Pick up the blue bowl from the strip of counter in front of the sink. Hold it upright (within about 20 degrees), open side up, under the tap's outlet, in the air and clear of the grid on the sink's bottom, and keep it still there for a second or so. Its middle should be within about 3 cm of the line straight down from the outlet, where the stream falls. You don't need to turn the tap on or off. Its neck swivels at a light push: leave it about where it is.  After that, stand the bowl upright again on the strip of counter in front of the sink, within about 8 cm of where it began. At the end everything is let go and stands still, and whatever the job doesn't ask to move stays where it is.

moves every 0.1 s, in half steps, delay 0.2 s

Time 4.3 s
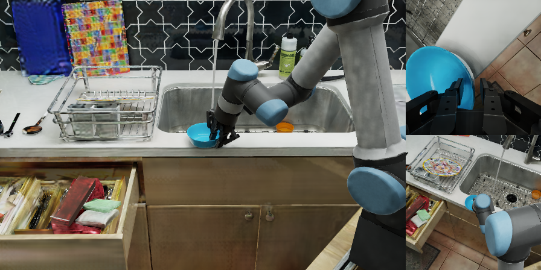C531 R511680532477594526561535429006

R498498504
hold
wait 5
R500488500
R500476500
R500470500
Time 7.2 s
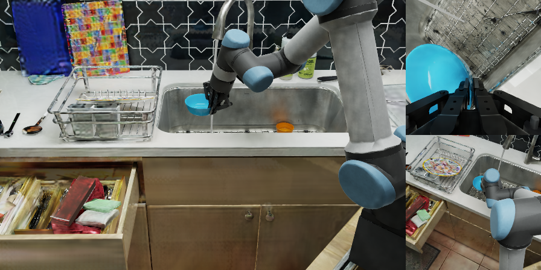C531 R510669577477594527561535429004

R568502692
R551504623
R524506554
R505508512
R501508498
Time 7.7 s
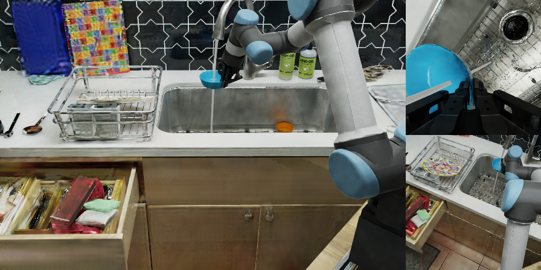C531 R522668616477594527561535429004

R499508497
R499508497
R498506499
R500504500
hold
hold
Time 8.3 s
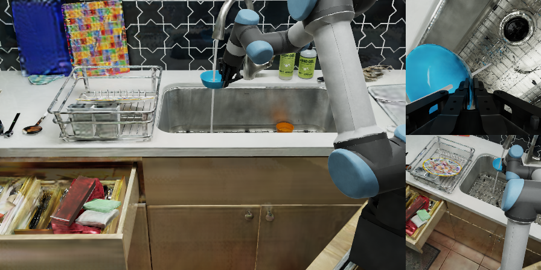C531 R522669616477594527561535429004

hold
hold
hold
hold
hold
hold
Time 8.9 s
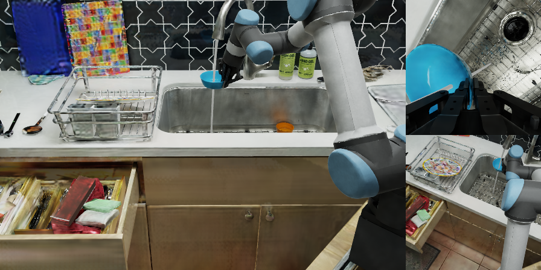C531 R522669616477594527561535429004

hold
hold
hold
hold
hold
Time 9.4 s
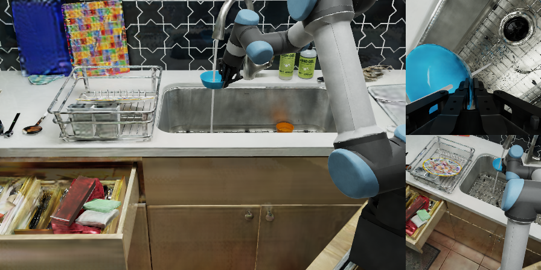C531 R522669616477594527561535429004

hold
hold
hold
hold
R491502482
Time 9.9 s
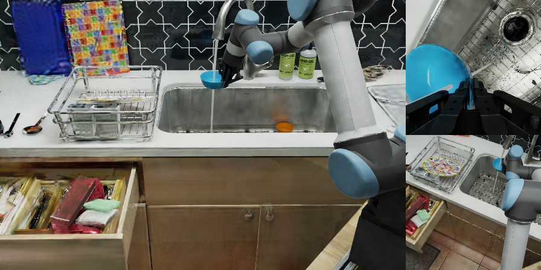C531 R522669616477594527561535429004

R469508431
R444514361
R430514294
R435514247
R454514223
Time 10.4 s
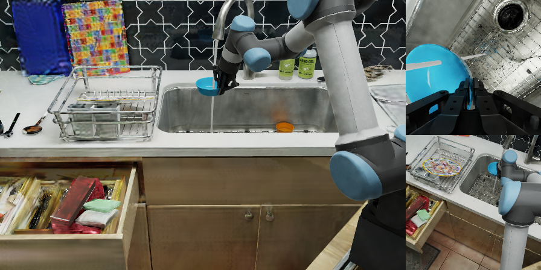C531 R515672595478594526561534429004

R478514224
R501510250
R514506300
R516502369
R509498442
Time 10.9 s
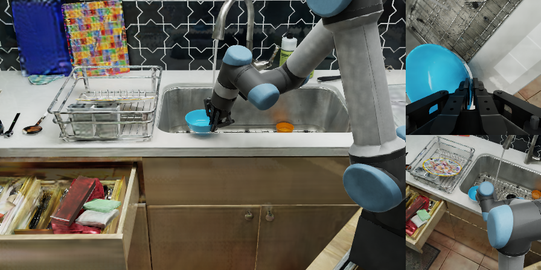C531 R511677535478594526562534429004

R501494485
R500494500
R500494500
R499494502
R498494499
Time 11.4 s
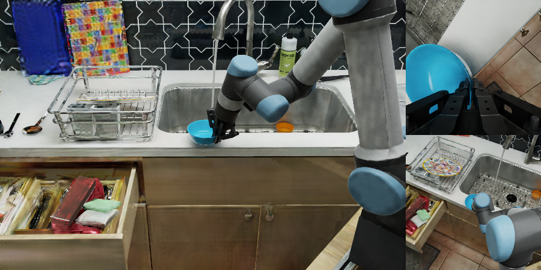C531 R512677530478594526562534429004

R500496500
hold
hold
hold
hold
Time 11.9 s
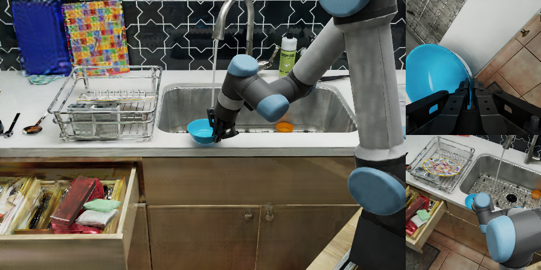C531 R512676530477594527561535429004

hold
R501510498
R502520496
R502524496
R502522496
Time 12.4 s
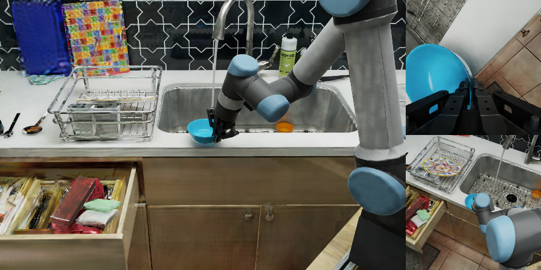C531 R512678530477594527561535429004

R501514498500500500540
R501510498500500500540
R501506498500500500540
R501506498498500499528
R502506496498500499515
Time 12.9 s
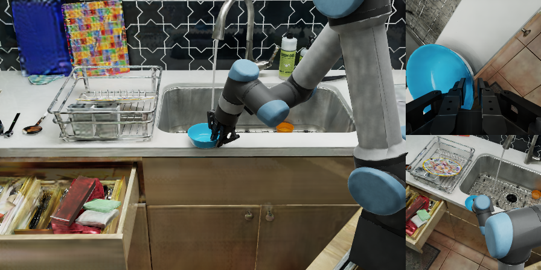C531 R512679530477593528561536430029

R501506498
hold
hold
hold
hold
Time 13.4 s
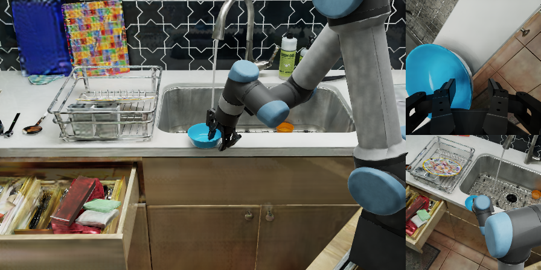C531 R512680530477594527561535429045

hold
hold
hold
R504488497500500500530
R505478494500500500530
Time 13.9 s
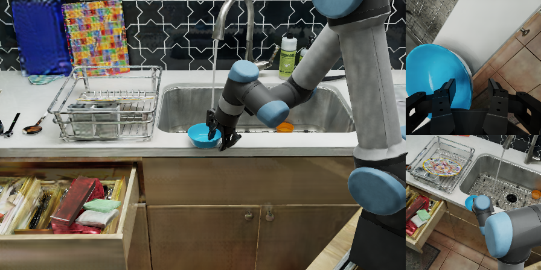C531 R512680530477594527561535429045

R509468491500500500528
R507468490500500500515
R506476492
R505476494
R506474492
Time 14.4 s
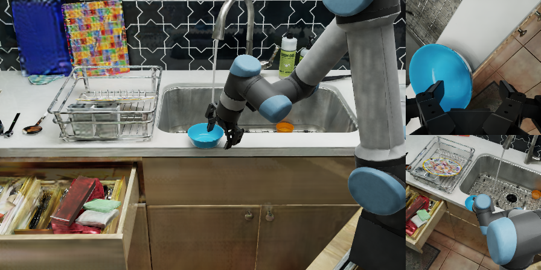C531 R513675529477594527561535429074

R510466489
R510466489
R506476492
R506476492
R506474492
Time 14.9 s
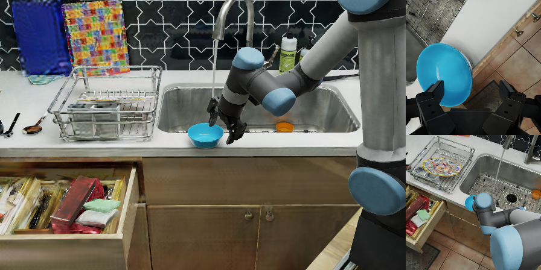C531 R514669527477594527561535429074

R510466489
R509466491
R506476492
R502486496
R501496498
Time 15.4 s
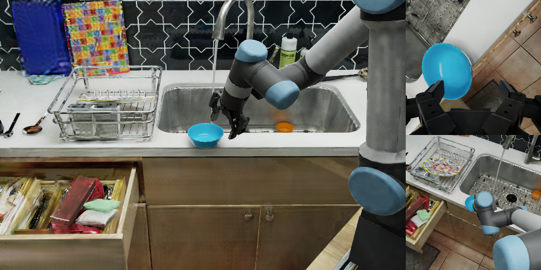C531 R516664525477594527561535429074

hold
hold
R500496500
hold
hold
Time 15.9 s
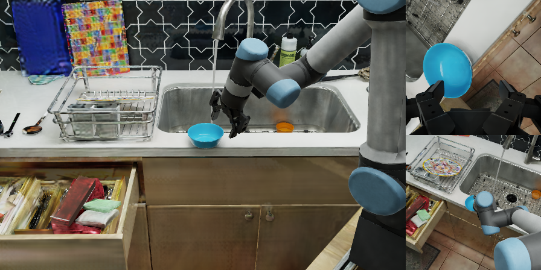C531 R516663525477594527561535429074

hold
hold
hold
hold
hold
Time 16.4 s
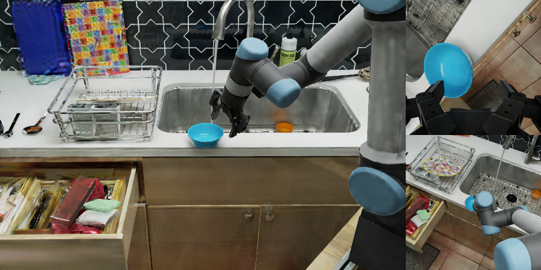C531 R516663525477594527561535429074

hold
hold
hold
hold
hold
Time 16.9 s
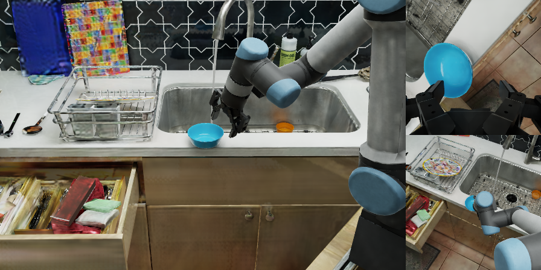C531 R516663525477594527561535429074

hold
hold
hold
hold
hold
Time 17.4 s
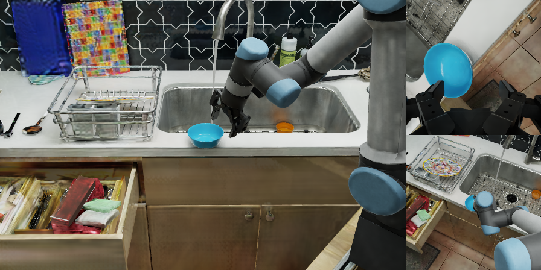C531 R516663525477594527561535429074

done
